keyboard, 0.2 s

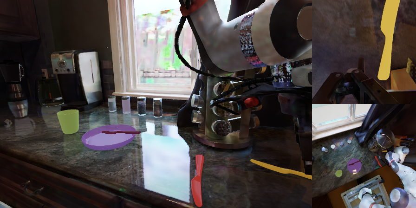R 316 209 310, 21 98 -7, 59 -7 81, 60. Camera 252, -1 23 97, 100 3 0

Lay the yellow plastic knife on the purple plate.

> f6 w1
